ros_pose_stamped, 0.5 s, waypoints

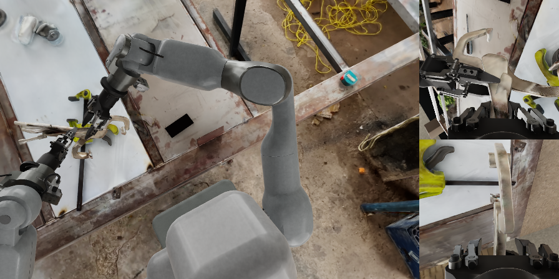R 512 168 271, -13 80 -58, -95 6 30, 54. L 514 199 285, 65 -48 -59, -16 67 -72, 29. Camera 87 -35 1103, 25 -14 -96, -48 -88 0
right_pose: {position: {x: 0.5118, y: 0.1683, z: 0.2709}, orientation: {x: -0.559, y: 0.692, z: 0.398, w: 0.225}}
right_gripper: {position: 0.0541}
left_pose: {position: {x: 0.5143, y: 0.1989, z: 0.2845}, orientation: {x: -0.210, y: 0.867, z: -0.347, w: 0.291}}
left_gripper: {position: 0.0290}

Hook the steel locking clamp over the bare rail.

right_pose: {position: {x: 0.5103, y: 0.1708, z: 0.2699}, orientation: {x: -0.558, y: 0.691, z: 0.400, w: 0.224}}
right_gripper: {position: 0.0000}
left_pose: {position: {x: 0.5146, y: 0.1994, z: 0.2849}, orientation: {x: -0.210, y: 0.867, z: -0.347, w: 0.291}}
left_gripper: {position: 0.0000}
